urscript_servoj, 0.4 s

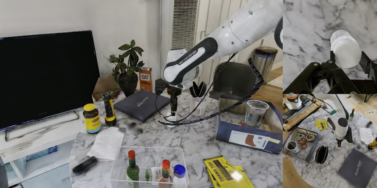R joints 6 52 -14 -82 15 133 128, 719 -59 95, 0 1 -100, 63 -78 0, 46. Camera 280 603 606, 64 -62 -45, -71 -71 -3
servoj([0.1093, 0.9103, -0.2449, -1.4246, 0.2584, 2.3241, 2.2346])
rq_move(121)

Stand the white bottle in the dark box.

servoj([0.1337, 0.7433, -0.2799, -1.4645, 0.2281, 2.1890, 2.2435])
rq_move(238)
